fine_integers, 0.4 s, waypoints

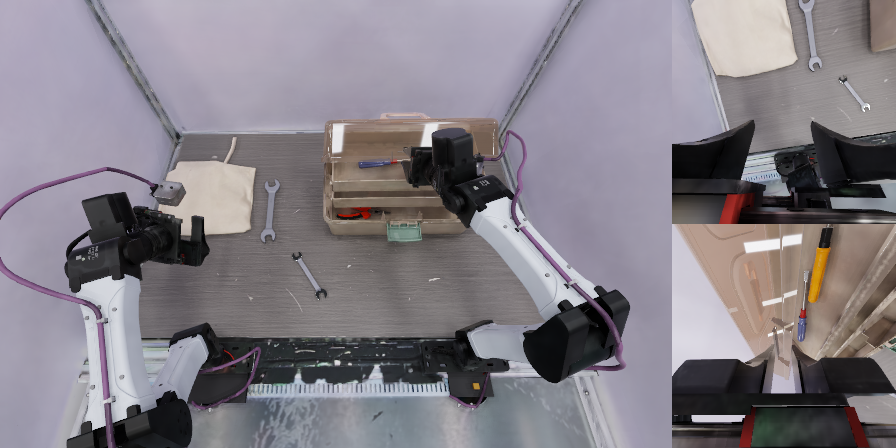R 400 -170 279, 85 5 -52, -52 0 -85, 27. L 207 335 217, 65 -12 -75, -18 -98 -1, 90. Camera -112 -5 864, 49 1 -87, 0 -100 -1
40006,-16998,27898,-16101,15720,-8490,2653,20716,33498,21708,28714,-2658,10869,8981

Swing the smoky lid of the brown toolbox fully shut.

37205,-17185,19898,-15200,14546,-9780,0,20673,33469,21756,28663,-2500,10932,8962
